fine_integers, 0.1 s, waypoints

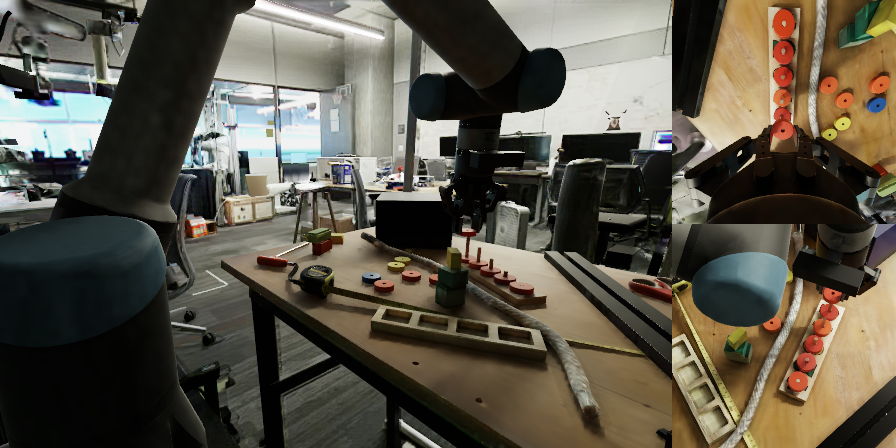R 647 56 93, 6 10 -99, -89 46 -1, 33. Camera -1 -319 250, 61 76 -21, 78 -63 -2
64727,5584,9334,-15850,25972,791,3292

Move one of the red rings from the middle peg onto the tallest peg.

64748,5452,8692,-15810,26037,888,40
